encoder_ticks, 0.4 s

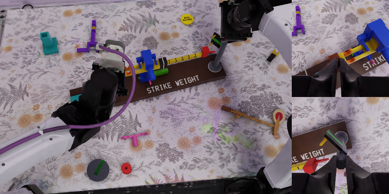R joints 10 103 97 -54 7 13, 420 -244 175, 51 -4 -86, -8 -100 0, 16. L joints -46 80 44 15 -28 -10, 342 70 165, 92 -25 -32, -26 -96 0, 3. Camera -47 19 813, 42 -2 -91, -7 -100 -1
2162,3222,3148,1438,2132,2195,16,1528,2963,2549,2217,1727,1930,3

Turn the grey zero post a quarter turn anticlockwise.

2141,3224,3134,1451,2031,2018,0,1528,2963,2549,2217,1727,1930,3
